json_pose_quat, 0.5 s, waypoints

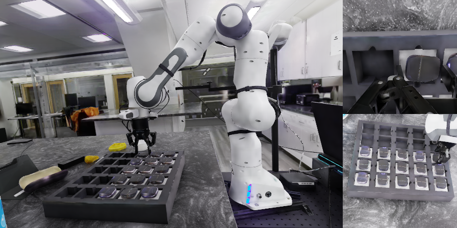R 437 -95 69, 0 0 -100, -99 10 0, 56. Camera 197 733 349, 11 -99 -13, -99 -10 -8
{"arm": {"position": [0.437, -0.095, 0.069], "rotation": [0.001, 0.669, -0.743, 0.002], "gripper": 0.056}}

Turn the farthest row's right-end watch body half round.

{"arm": {"position": [0.436, -0.095, 0.068], "rotation": [0.001, 0.669, -0.743, 0.001], "gripper": 0.032}}
